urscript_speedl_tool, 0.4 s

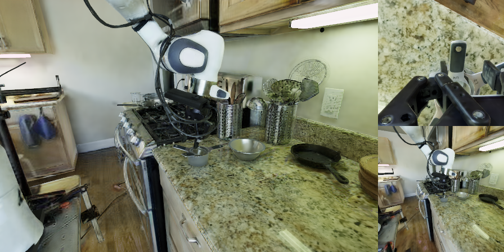R -7 269 596, -22 97 -2, -76 -16 63, 50. Camera 374, -1 33 94, 100 4 0

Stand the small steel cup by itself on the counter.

speedl(in_tool([0.004, -0.008, 0.059, 0.00, 0.00, 0.00]), a=5)
rq_move(112)
